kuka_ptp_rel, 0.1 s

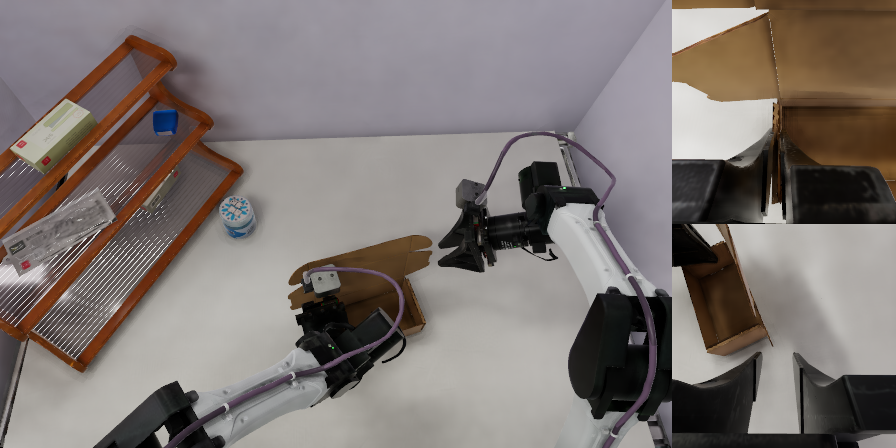R joints -5 121 95 -61 -63 -79, 415 -205 112, 10 89 -45, 98 -17 -12, 35. L joints -56 113 73 -29 -47 -62, 312 20 44, 74 20 -65, 26 -97 -1, 8. Camera 58 13 918, 46 -3 -89, -4 -100 1

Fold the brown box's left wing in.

R: PTP_REL {A1 -0.03, A2 0.03, A3 0.11, A4 -0.16, A5 0.03, A6 -0.23}
R: GRIP(36.5)
L: GRIP(0.0)
